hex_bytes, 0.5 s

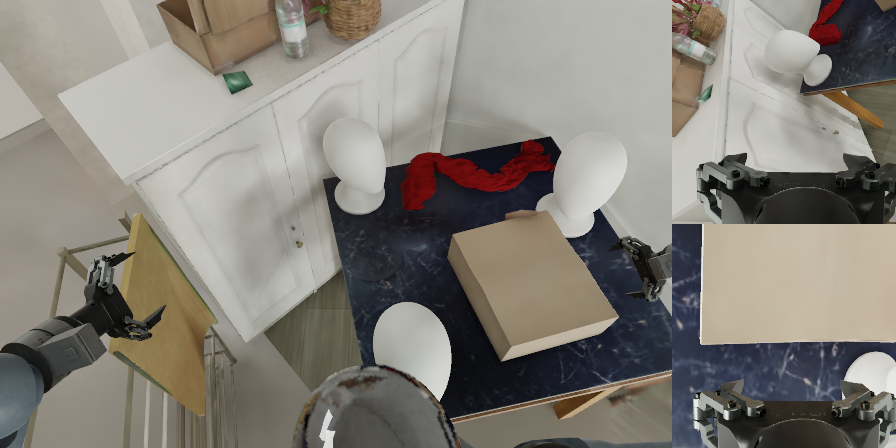R 600 979 511, -14 92 36, -25 -38 89, 103. L -368 645 357, 18 57 80, 34 73 -60, 103. Camera 1117, -6 82 58, 100 8 0

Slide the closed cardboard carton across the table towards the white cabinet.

8397859577C88617EB000800800800800800800000
